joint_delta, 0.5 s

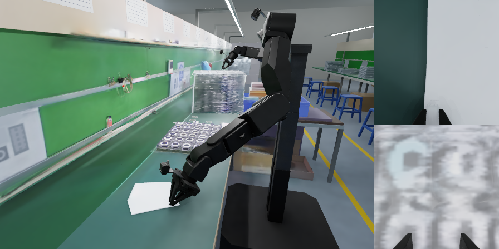R joints 33 66 -48 -85 -76 34 66, 307 -595 360, 57 13 -81, 21 -98 0, 34. L joints 5 -37 25 40 27 -12 -31, 315 677 16, 48 33 -81, 55 -83 -1, 8. Camera 113 1248 472, 25 -92 -31, -97 -26 0

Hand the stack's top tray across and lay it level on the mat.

R502491513492512495485501 L500500500500500500500492
